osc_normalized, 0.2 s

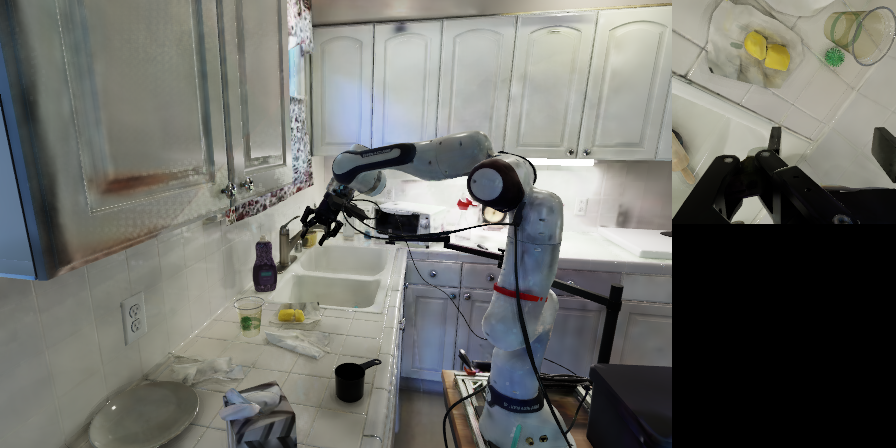R 555 -330 483, 49 7 -87, 75 48 46, 66. Camera 374 864 826, 8 -97 -23, -100 -8 0

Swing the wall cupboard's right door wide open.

[-0.004, 0.286, 0.204, 0.095, -0.133, -0.034, -0.39]
